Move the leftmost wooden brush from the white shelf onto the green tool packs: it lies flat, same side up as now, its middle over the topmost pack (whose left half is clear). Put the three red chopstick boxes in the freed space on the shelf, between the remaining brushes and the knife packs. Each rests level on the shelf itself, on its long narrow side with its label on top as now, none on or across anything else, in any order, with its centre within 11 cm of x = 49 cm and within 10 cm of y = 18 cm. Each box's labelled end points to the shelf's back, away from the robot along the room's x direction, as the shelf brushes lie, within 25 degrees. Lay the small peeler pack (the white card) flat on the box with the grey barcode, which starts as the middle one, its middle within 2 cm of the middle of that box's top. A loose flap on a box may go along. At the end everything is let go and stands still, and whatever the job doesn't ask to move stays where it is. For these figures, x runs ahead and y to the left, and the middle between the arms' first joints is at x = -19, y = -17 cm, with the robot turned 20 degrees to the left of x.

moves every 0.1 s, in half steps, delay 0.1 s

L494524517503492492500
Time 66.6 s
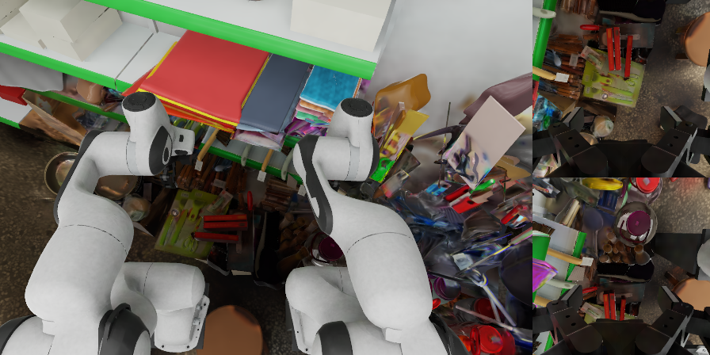C562 R552718362499600498499498400085e549632245 L436717365500600501500501400085e434632247

L486548534504486481500
L486546530502490486500
L488542530502490486492
L494538533506486483492
L484552534504486481494
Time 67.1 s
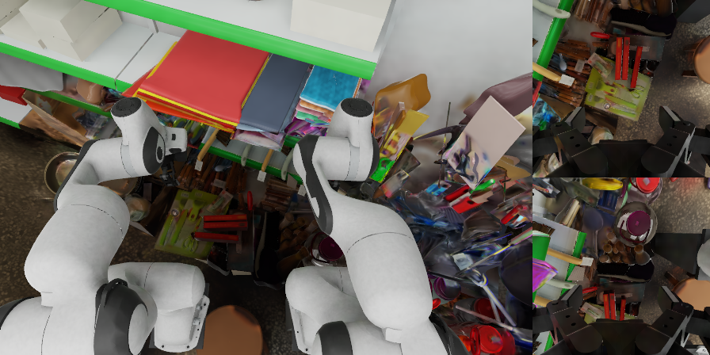C562 R552718362499600498499498400085e549632245 L433726372512599505512503401079e433629254

L485558538504486481495
L489550542505486479495
L487546538506488481495
L486550536504486481500
L489550542505484479500
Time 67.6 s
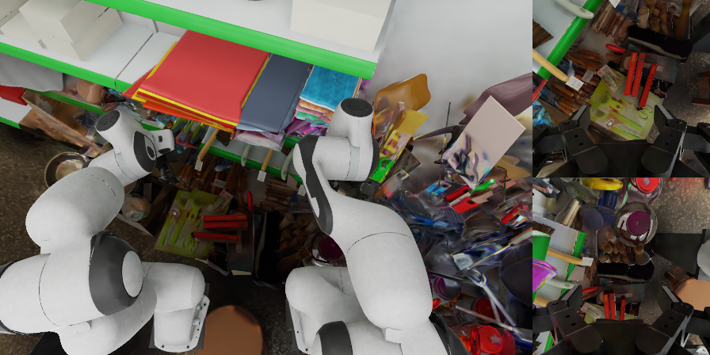C562 R552718362499600498499498400085e549632245 L429740381528595511526504403071e429626270

L487550538506486481500
L489550540506484483492
L496546545508480481492
L493540537506486485495
L495544537508484485500
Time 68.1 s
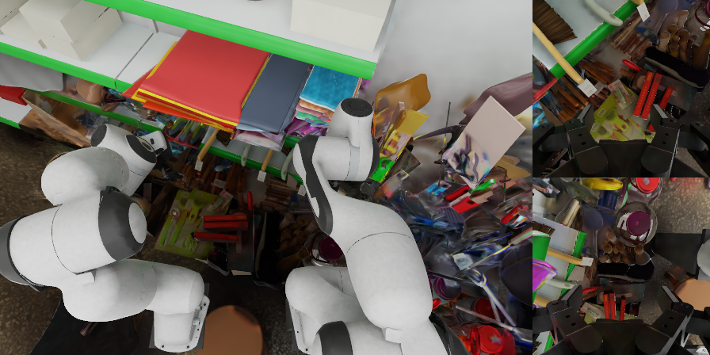C562 R552718362499600498499498400085e549632245 L426751390540589521541503409063e428625287

L500542546512476480500
L500534530509484489500
L502534530507484493494
L507524543510474487494
L506544546514470484494
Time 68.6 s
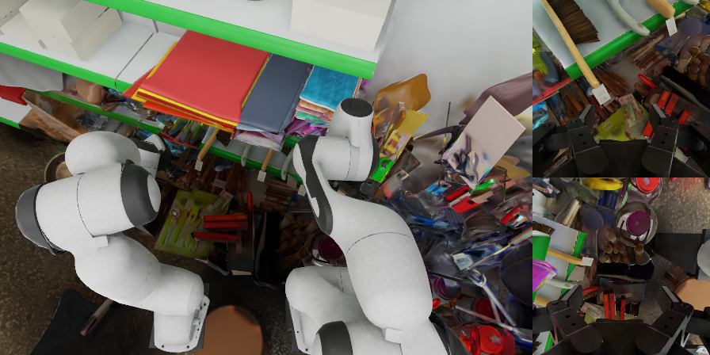C562 R552718362499600498499498400085e549632245 L426761399547581536558503419059e430628303

L512550545512470486500
L516532548515468488500
L513528543515468490500
L507520523507482495500
L507518521507486495500
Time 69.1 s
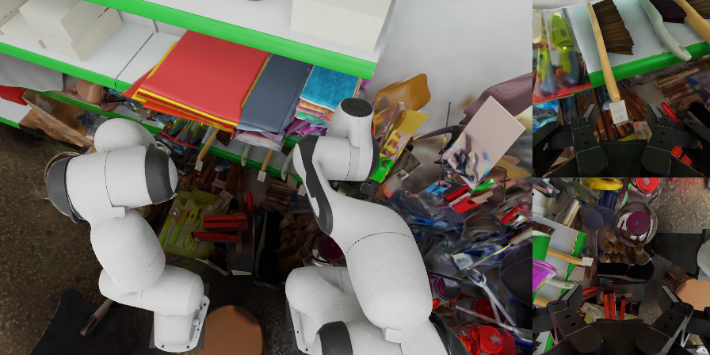C562 R552718362499600498499498400085e549632245 L429771409543570557578503438055e434633317

L505514526507482493500
L509522525509480493500
L510518515504490498500
L504508516504492498494
L500506514503490496494
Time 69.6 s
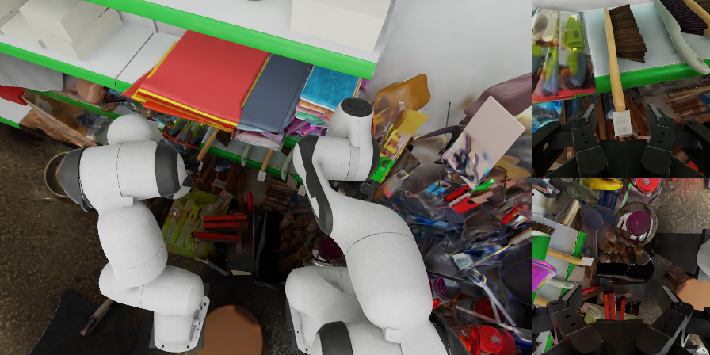C562 R552718362499600498499498400085e549632245 L431774414538565566586501448054e436636323

L504512514506490497500
L505514511504490498500
L506510513504490498500
L506508513504492498500
L503510510504494498500
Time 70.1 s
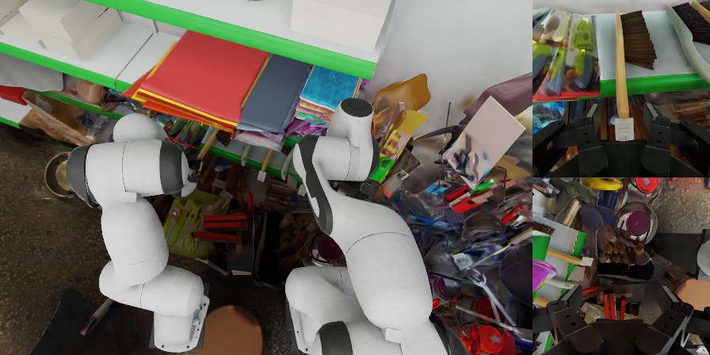C562 R552718362499600498499498400085e549632245 L432776417534561571590500456049e437638325

L501506506
L500502504
L498502502
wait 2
L511514525
L524526549
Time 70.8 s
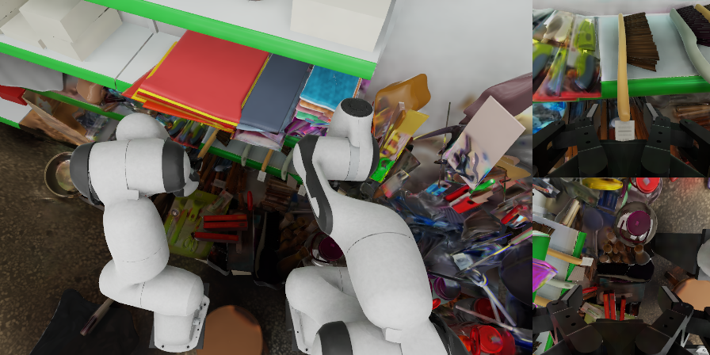C562 R552718362499600498499498400085e549632245 L432777419534560573591500458049e438639327

L524526545
L519528542
L515524542
L518526544
L516532534
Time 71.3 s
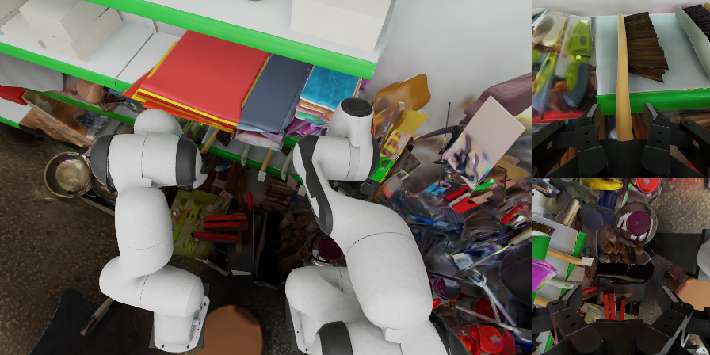C562 R552718362499600498499498400085e549632245 L438784431534560573591500458049e442646336

L511522527
L509518521
L505518507498498500460
L502512500498498500460
L501506496498500500460
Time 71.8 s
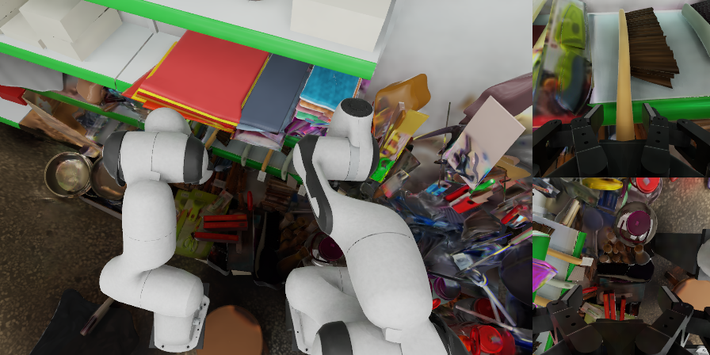C562 R552718362499600498499498400085e549632245 L440788436533560573591500459040e444651341

L501506496498500500464
L501506496498500500473
L503506496498500500481
L501480488498500500483
L496456480498500500483
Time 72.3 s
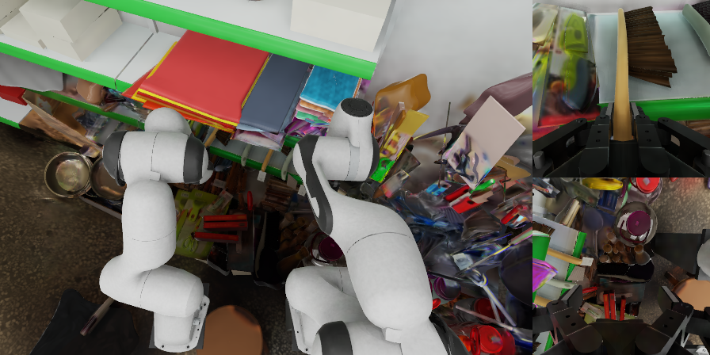C562 R552718362499600498499498400085e549632245 L440787436533560573591500459017e444650340

L496460482498500500483
L499482494
L502508500
L502504502
L501494506
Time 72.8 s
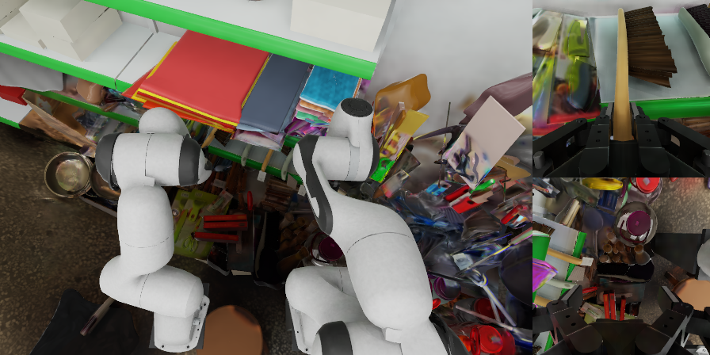C562 R552718362499600498499498400085e549632245 L440782433532561572591500459017e443646336

L500494502
hold
hold
L485498476
L470498449
L467498444
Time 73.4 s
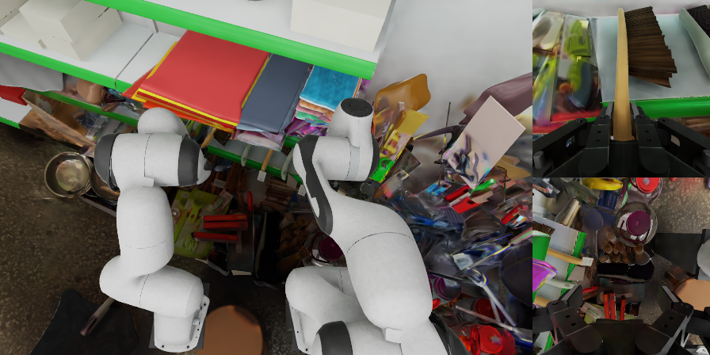C562 R552718362499600498499498400085e549632245 L438782431532561572591500459017e442645335

L469496447
L471498447
L466498438
L477496461
L477496465
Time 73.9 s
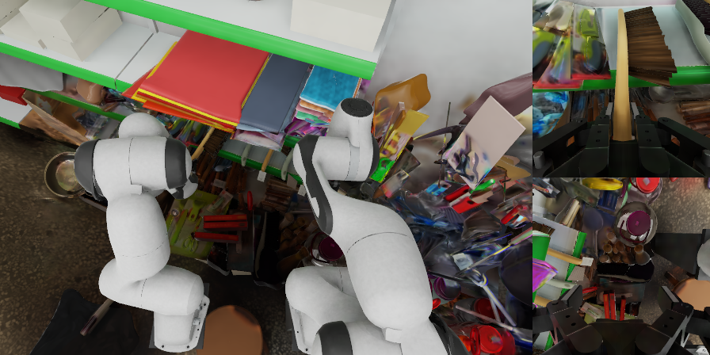C562 R552718362499600498499498400085e549632245 L429782416532561573591500460017e437640329

L474500457
L462498436
L475494461
L481496464
L478500454
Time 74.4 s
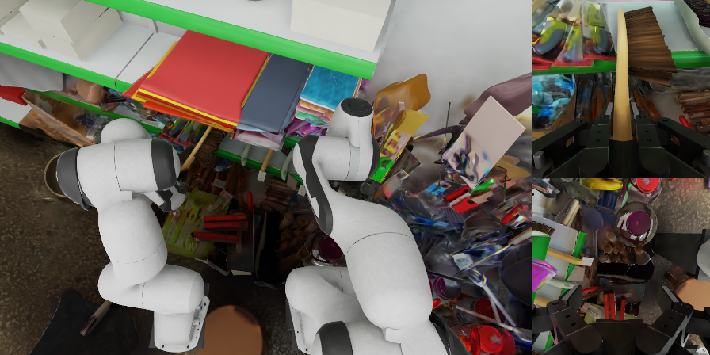C562 R552718362499600498499498400085e549632245 L422781405532561573591500459017e433637325

L462498434
L473492461
L480496466
L478502456
L462500434
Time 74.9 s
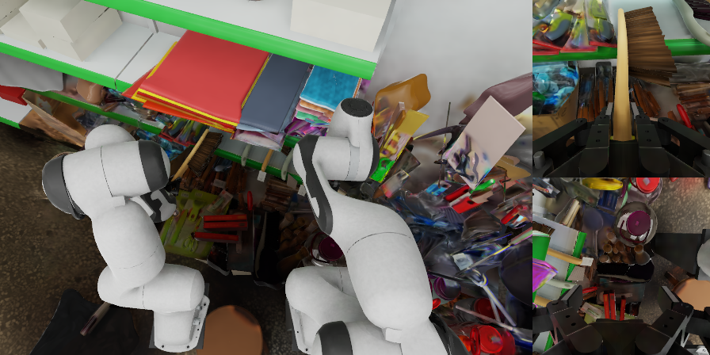C562 R552718362499600498499498400085e549632245 L415781393532561572591500459017e429635321

L473492461
L480496466
L476504457
L462504434
L473498461
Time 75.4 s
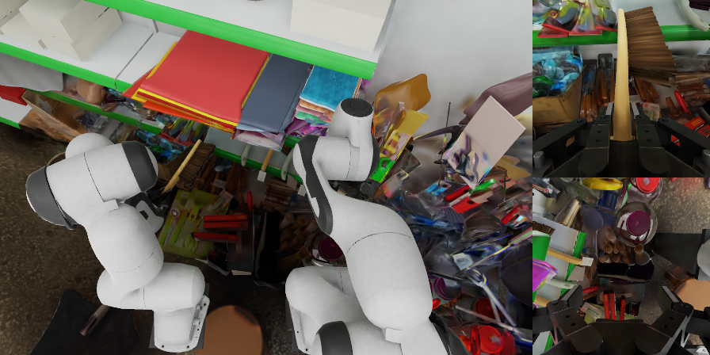C562 R552718362499600498499498400085e549632245 L407782380532561572591500459017e424634318

L480508470
L477524463
L462534440
L475516465
L485526480
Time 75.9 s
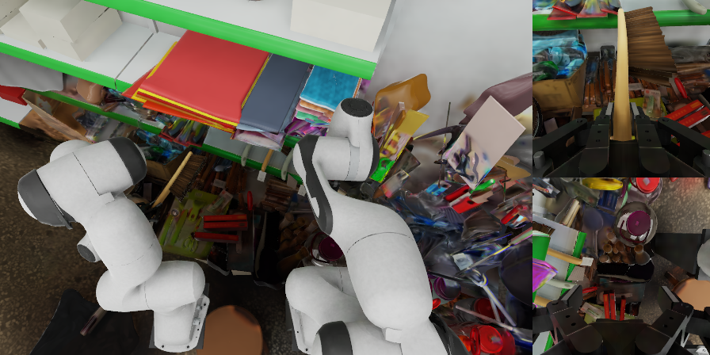C562 R552718362499600498499498400085e549632245 L399786368532561573591500460017e418637320

L485546480500500500490
L473566465
L481538480
L487536494502498500490
L489550493
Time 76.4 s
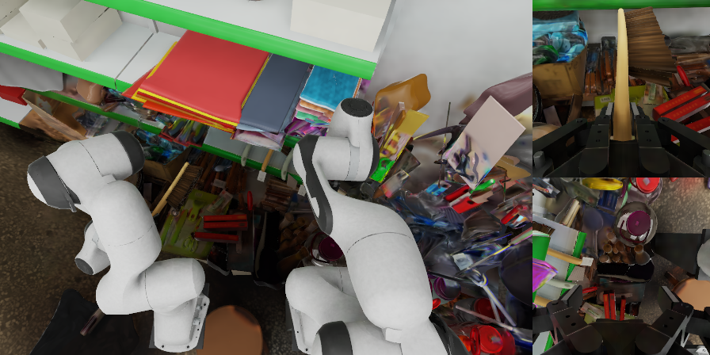C562 R552718362499600498499498400085e549632245 L395796361532561573592500460017e412646331

L486576484500498500490
L489550493
L490540499502498502490
L489548493
L488576481500496500490
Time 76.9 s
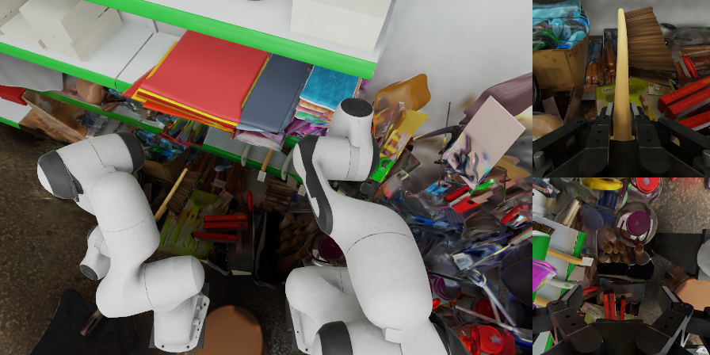C562 R552718362499600498499498400085e549632245 L393809359530561573592500462017e406659341

L491550491
L490542497
L487548496
L486576484502498500490
L491552491
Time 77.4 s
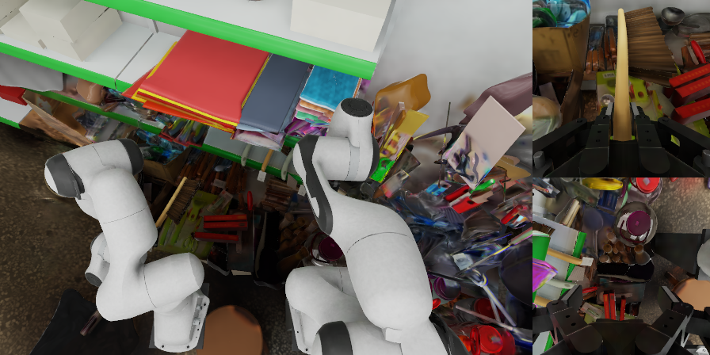C562 R552718362499600498499498400085e549632245 L390824356529561574593500463017e399674347

L491542493
L489548493500498500490
L488574485
L493552491
L489542495502498502490
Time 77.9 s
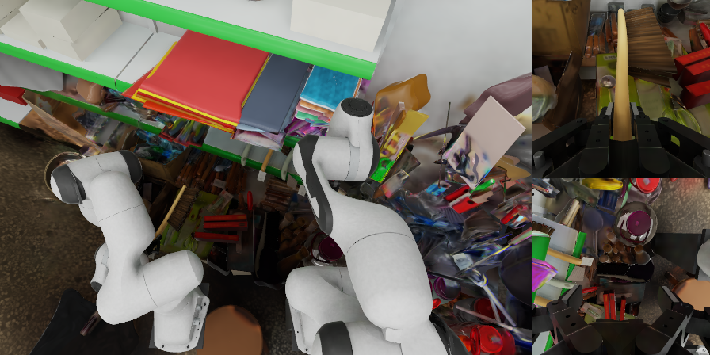C562 R552718362499600498499498400085e549632245 L387839353529560574594499465017e392691349

L489550495
L490572487500498500490
L493554491
L494534499
L498528502
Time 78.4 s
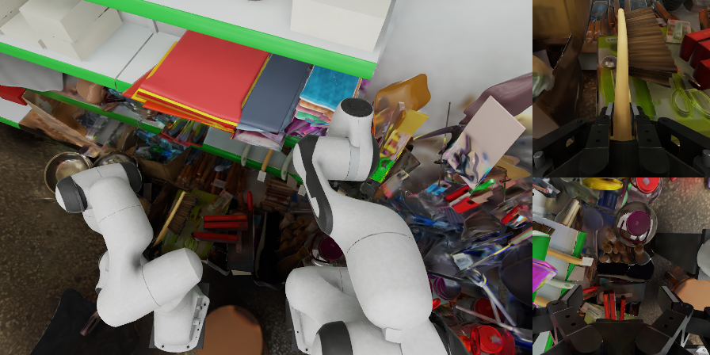C562 R552718362499600498499498400085e549632245 L385851351527560575594500466017e388704348

L502538500
L500536498
L498524498
L500520498
L502518498
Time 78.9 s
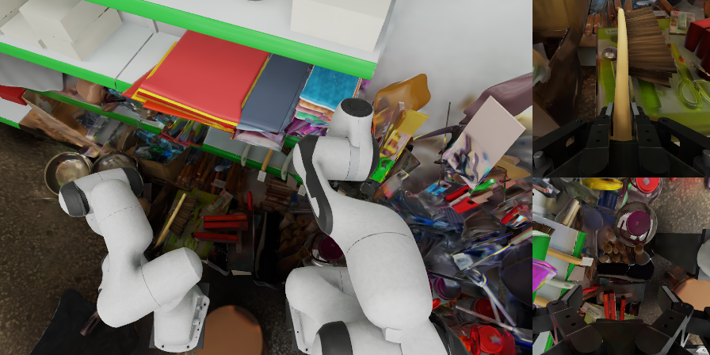C562 R552718362499600498499498400085e549632245 L385858351528560575594500466017e387710347

L500518500
L498518500
L500514500
L502510498
L502508498e487502492
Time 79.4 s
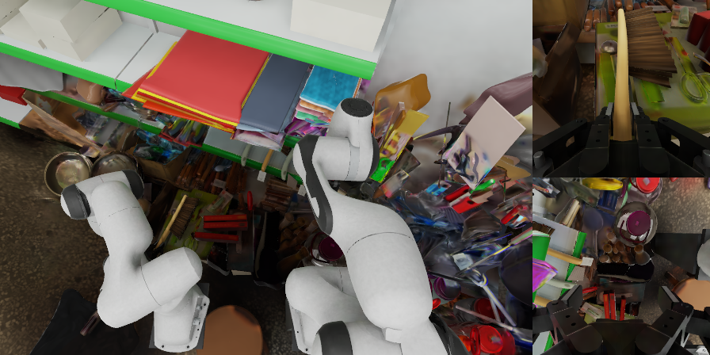C562 R552718362499600498499498400085e549632245 L385861351528560575594500466017e386713346

L500506500500498500526e487500490
L500504500500498500526
L500502498498500500525
L504502498498502500517
L504502498500500500508
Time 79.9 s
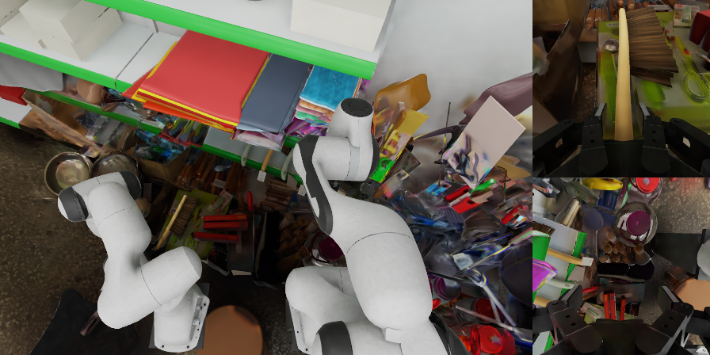C562 R552718362499600498499498400085e549632245 L384862351527560575594500467038e385713345

L502502498
hold
hold
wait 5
L502464500500506500500
L502428500500512500500
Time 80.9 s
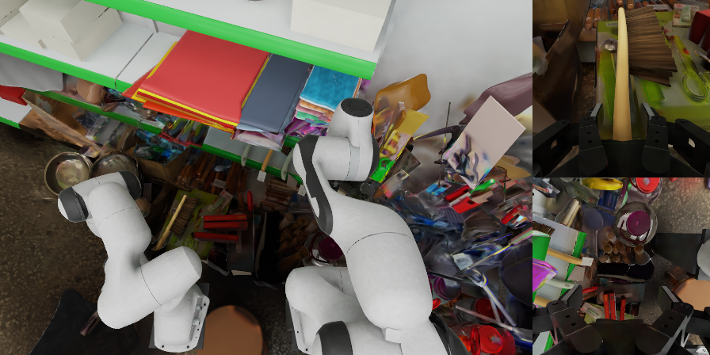C562 R552718362499600498499498400085e549632245 L385862351527560575594500466042e385712346

L518414512500524500500
L533430524500534498500
L548472532498538498500
L546492531498538498500
L546498533498538498500
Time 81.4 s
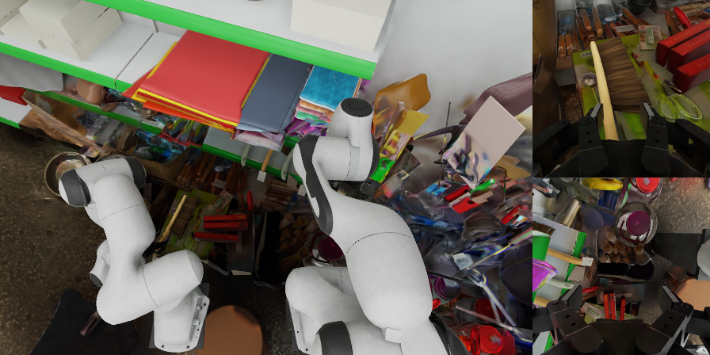C562 R552718362499600498499498400085e549632245 L392847356546559566582500442042e393699351

L542498531498536498500
L542498531498536498500
L546496533500538498500
L544496533500538498500
L542498533498538498500
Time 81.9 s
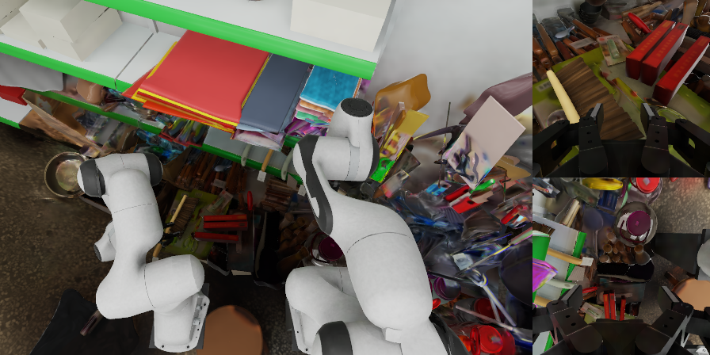C562 R552718362499600498499498400085e549632245 L405847365567558546557500418042e404699356

L542500533498538500500
L542500533498538500500e531498510
L524500517498520500500e513498504
L518498514498516500500
L522496511500522498500
